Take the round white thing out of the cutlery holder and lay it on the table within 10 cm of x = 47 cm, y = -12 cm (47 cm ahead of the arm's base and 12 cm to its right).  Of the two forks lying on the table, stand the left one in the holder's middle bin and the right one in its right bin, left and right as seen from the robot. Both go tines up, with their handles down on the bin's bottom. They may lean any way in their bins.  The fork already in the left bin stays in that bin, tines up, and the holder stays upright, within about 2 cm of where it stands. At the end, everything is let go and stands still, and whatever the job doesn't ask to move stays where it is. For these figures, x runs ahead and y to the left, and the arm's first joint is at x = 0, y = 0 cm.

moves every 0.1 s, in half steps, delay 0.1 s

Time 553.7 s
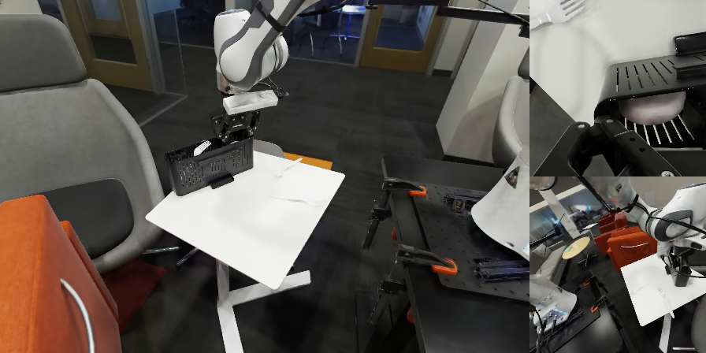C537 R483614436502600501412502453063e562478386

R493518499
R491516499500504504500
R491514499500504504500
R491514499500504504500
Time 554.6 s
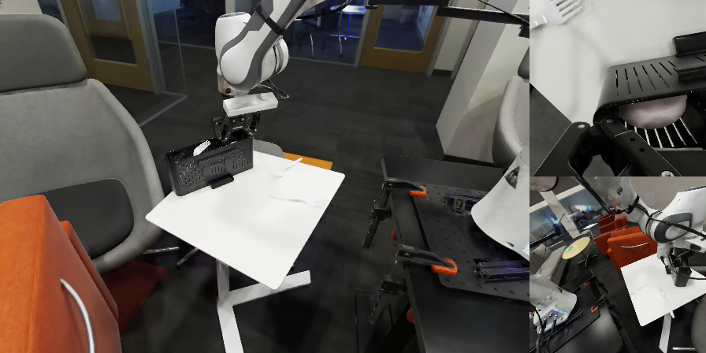C537 R483616436501600501411501455063e562478386

R497508499
R499508498
R499508498
R499506498
R499506498
R498506496
R499506498
R499506498
R501506497
R501506497
R501506497500500500489
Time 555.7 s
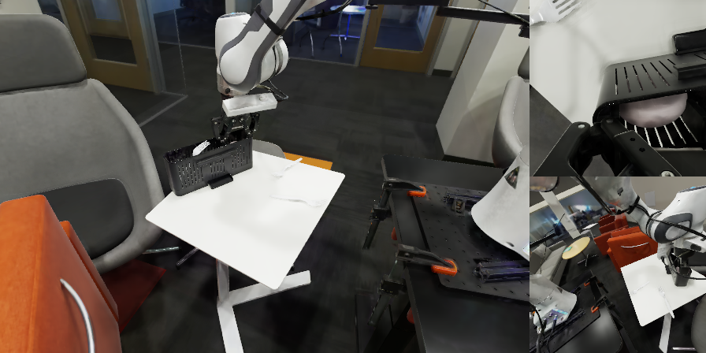C537 R482616436500600501411500455063e562479386

R501504497500500500489
R501504497500500500492
R503504497499500498493
R503500497499500498493
R503498497
R503494497
R503490497
R503486497
R503482497
R503482497
R503482497
R504482498
R504482498
R506482498
R506484500
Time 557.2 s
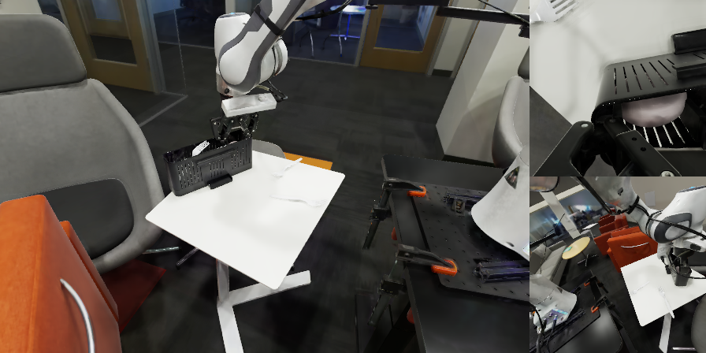C537 R481616436500600501411500455059e562479386

R506484500
R506484500
R506488500499500498495
R506492500
R506496500
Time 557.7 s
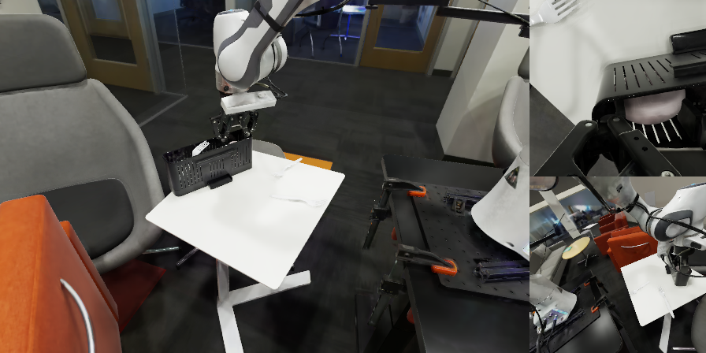C537 R481614436500600501411501455054e562478386

R504498500
R504500500
R504502498
R504502498
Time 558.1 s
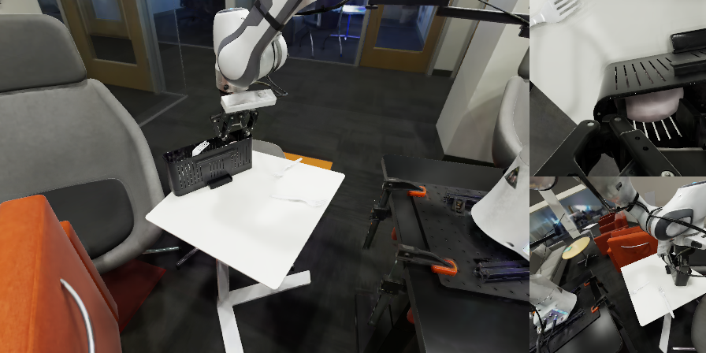C537 R481613436501600501411501455052e562478386

R504502498
hold
hold
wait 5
R501470502
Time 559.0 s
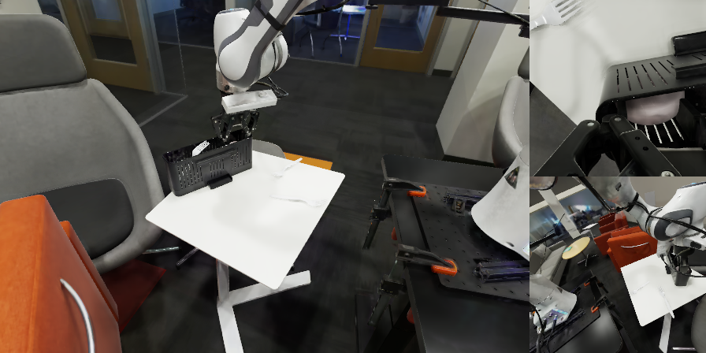C537 R482614436501600500411501455052e562477385

R500442500
R502436499501512502478
R506438498500524500478
R509460496497538499482
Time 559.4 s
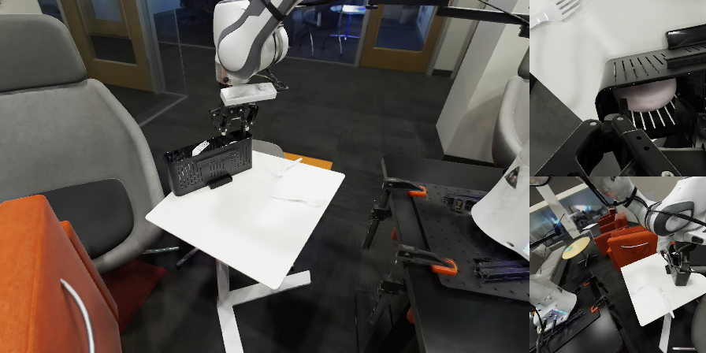C537 R481607436499600501409500458043e564474385

R508478494497548499492
R505492491497552499500
R502496490497556499500
R500496489497556499500
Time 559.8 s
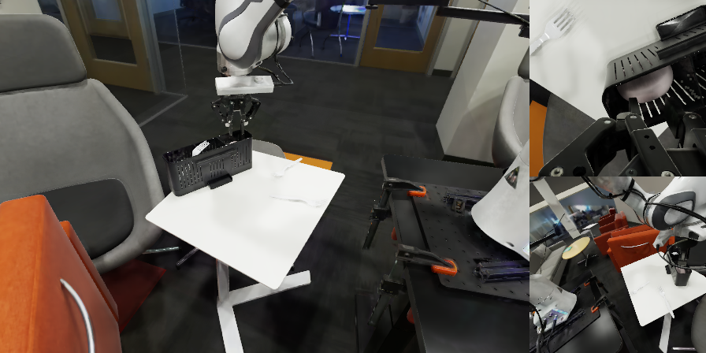C537 R482603437500600501402500479030e565471383

R498494490497556499500
R499492492497556499500
R499492492497558499500
R499492492497558499500
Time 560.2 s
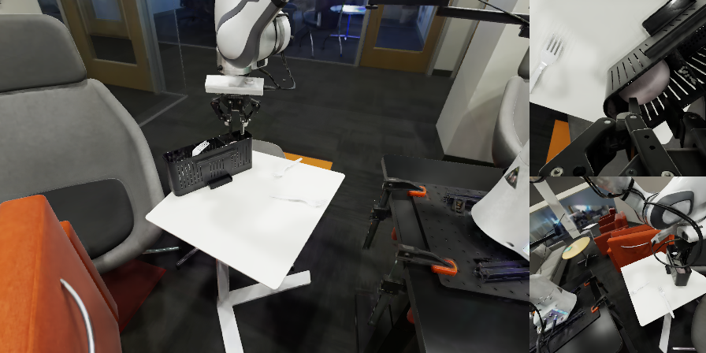C537 R482603437500600501400500507030e564471380

R499492492497558499500
R499492492497556499500
R499492492497556499500
R498492490497556499500
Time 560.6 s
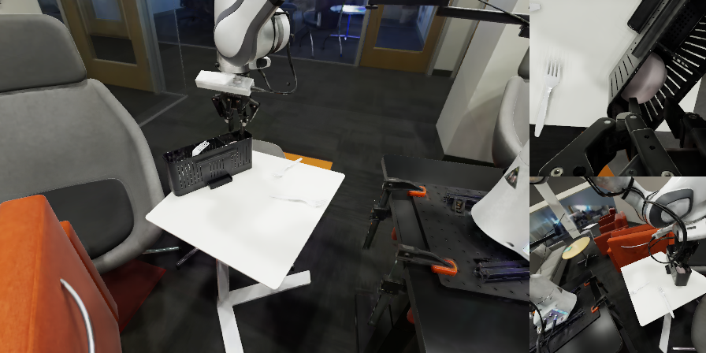C537 R482602437500600501406500535030e563470378

R496492491497556499500
R496492491497558499500
R496492491497558499500
R494492492497556499500
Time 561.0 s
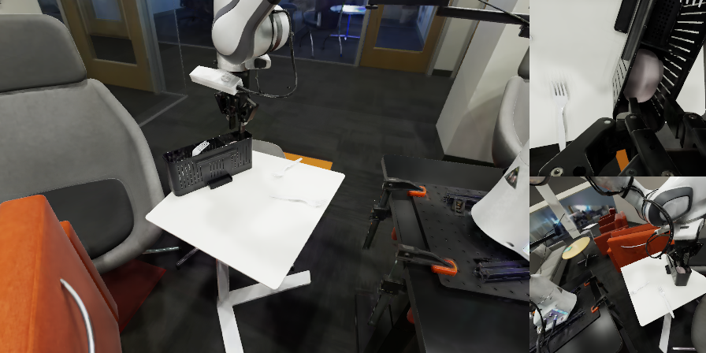C537 R483601437501600501420500560030e562470376

R494492492497556499500
R494492492498540501500
R492494492498524501500
R492498490496512502500
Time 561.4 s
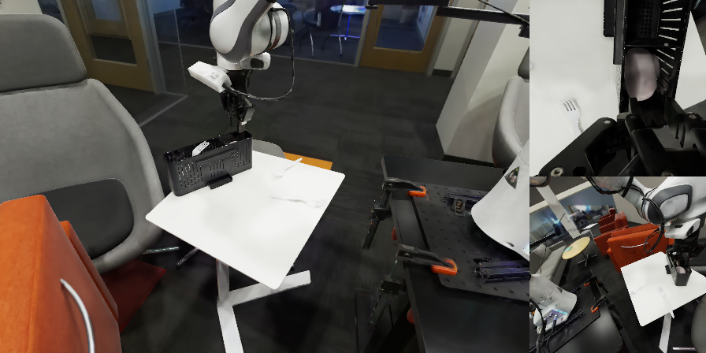C537 R483600437501600502437499578030e561470374

R494498492496506500500
R494500492
R494500492
R492498492
